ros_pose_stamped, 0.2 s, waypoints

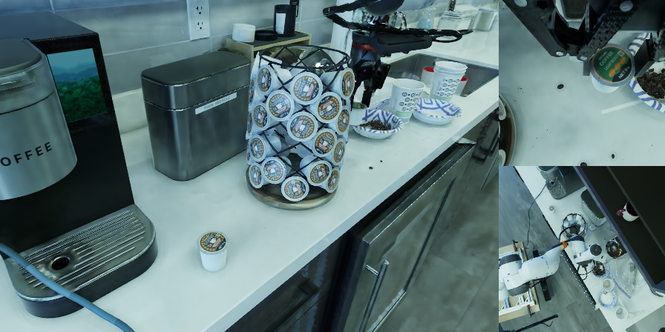R 638 -4 114, -1 -2 -100, -4 -100 2, 50. Camera 89 593 426, 73 -41 -54, -47 -88 2
pose: {position: {x: 0.6377, y: -0.0040, z: 0.1137}, orientation: {x: 1.000, y: -0.021, z: -0.006, w: 0.008}}
gripper: {position: 0.0500}

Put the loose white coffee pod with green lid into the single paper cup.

pose: {position: {x: 0.6461, y: -0.0640, z: 0.1699}, orientation: {x: 1.000, y: -0.016, z: -0.006, w: 0.000}}
gripper: {position: 0.0481}
